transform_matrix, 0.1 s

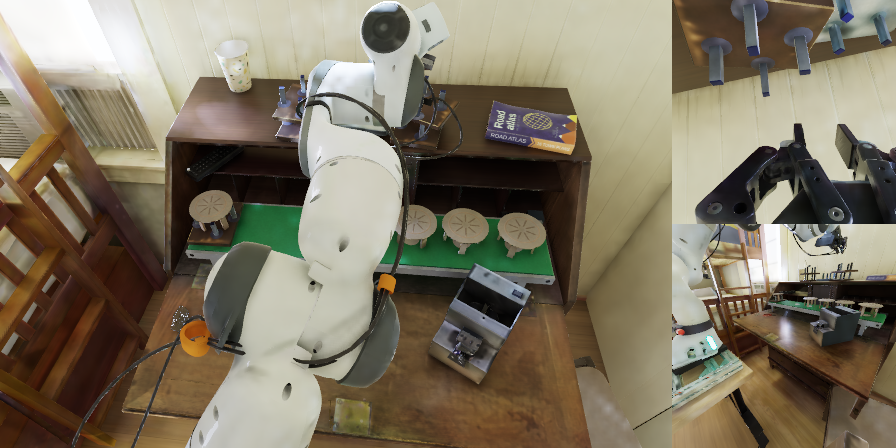R 842 -380 434, 76 -25 -60, 40 91 13, 34. Camera -18 -202 947, 64 -1 -77, -6 -100 -4
matrix: -0.511 0.399 0.761 0.842 0.342 0.907 -0.246 -0.380 -0.789 0.134 -0.600 0.434; gripper: 0.034

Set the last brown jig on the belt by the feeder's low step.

matrix: -0.521 0.511 0.684 0.780 0.546 0.815 -0.194 -0.337 -0.657 0.272 -0.703 0.427; gripper: 0.026
